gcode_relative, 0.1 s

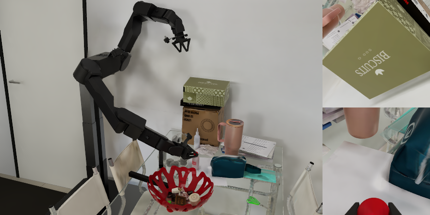R 635 -135 105, 72 56 -41, 61 -79 1, 23. L 456 197 634, 29 -1 -96, -64 74 -20, 99. Camera 975 -1678 961, -31 89 -34, 94 33 0

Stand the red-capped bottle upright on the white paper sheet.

T1 G91 G1 X0.0 Y0.0 Z0.0 A0.4 B-0.5 C-0.1 S13.6
